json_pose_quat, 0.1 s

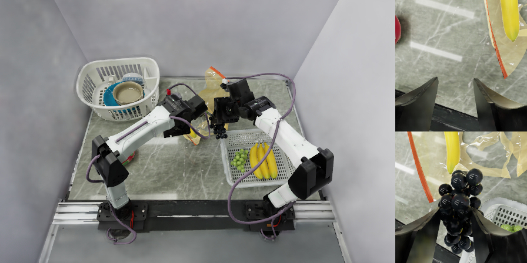R 323 -89 225, 49 44 -75, 32 -89 -31, 40. L 268 93 216, 48 26 -84, 28 -95 -14, 49. Camera -174 12 962, 51 -2 -86, -1 -100 1
{"right": {"position": [0.323, -0.089, 0.225], "rotation": [0.202, -0.930, -0.112, -0.287], "gripper": 0.040}, "left": {"position": [0.268, 0.093, 0.216], "rotation": [0.106, -0.952, -0.115, -0.263], "gripper": 0.049}}

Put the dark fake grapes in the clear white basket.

{"right": {"position": [0.300, -0.128, 0.219], "rotation": [0.176, -0.941, -0.093, -0.275], "gripper": 0.000}, "left": {"position": [0.299, 0.061, 0.215], "rotation": [0.076, -0.939, -0.170, -0.289]}}
